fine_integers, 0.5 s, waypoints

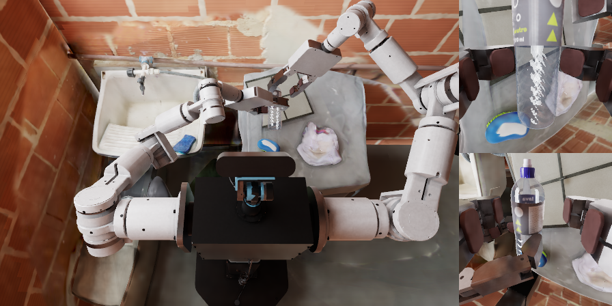R 612 -168 194, 9 41 -91, 6 -91 -40, 100. L 555 -146 138, 33 -60 -73, -20 -80 57, 32. Camera -199 45 1152, 47 1 -88, 0 -100 -1
61185,-16818,19448,-27212,-585,-1364,10049,55531,-14576,13833,24496,-1125,5061,3169

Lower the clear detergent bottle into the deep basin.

61188,-16859,19439,-27211,-575,-1361,10099,61730,2476,9118,27017,1857,5019,2057
